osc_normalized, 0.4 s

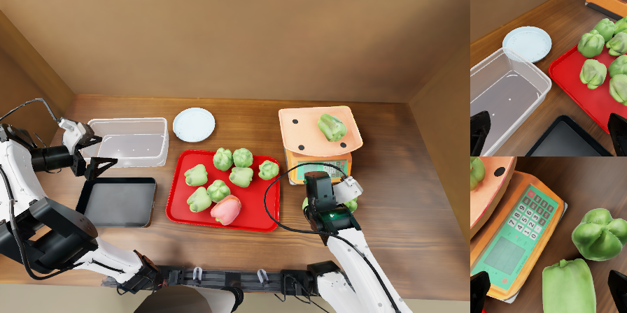R 259 -301 150, 57 -48 -66, -78 -56 -27, 93. L 318 375 272, 54 -60 -59, -73 -69 3, 96. Camera -4 -12 845, 48 2 -88, 3 -100 0

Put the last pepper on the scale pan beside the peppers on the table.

[0.389, -0.154, 0.561, -0.198, 0.164, 0.592, -0.97, 0.000, 0.000, 0.000, 0.000, 0.000, 0.000, -1.00]
